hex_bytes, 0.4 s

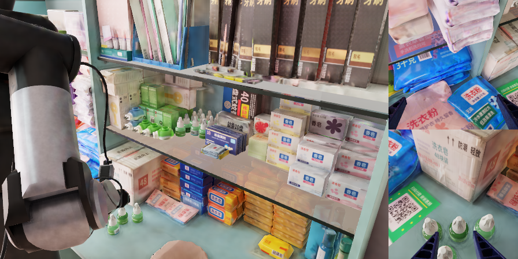R -263 603 812, -9 51 85, 99 0 11, 39. L -607 368 1114, 72 59 38, 47 0 -88, 103. Camera 749, 0 39 92, 100 -1 0

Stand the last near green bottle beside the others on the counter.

CF1AB3682720802888AA9800800800800800800000
